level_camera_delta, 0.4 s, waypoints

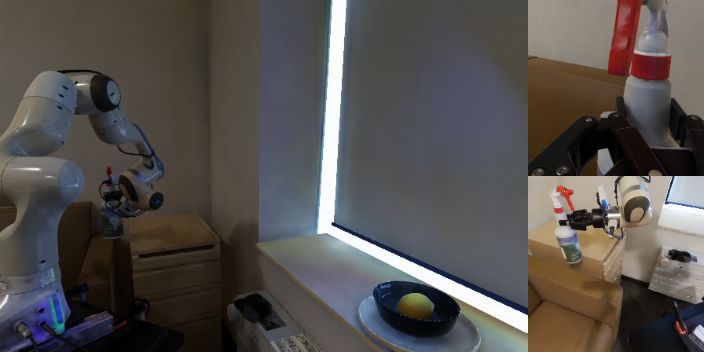R -679 279 1406, -78 3 62, 62 0 78, 43. Camera 516, 0 14 99, 100 0 0

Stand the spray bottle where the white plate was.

R561502550501509501459
